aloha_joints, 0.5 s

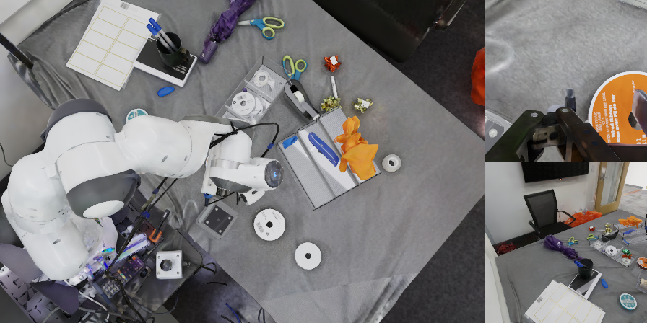R joints -9 26 -17 -130 33 124 3, 391 -123 60, -22 48 -85, 85 52 7, 54. Camera 264 -367 1351, 17 16 -97, 70 -72 0
[-0.157, 0.446, -0.302, -2.272, 0.569, 2.167, 0.057, 0.61]

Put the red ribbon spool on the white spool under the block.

[-0.182, 0.549, -0.284, -2.180, 0.615, 2.109, 0.078, 0.61]
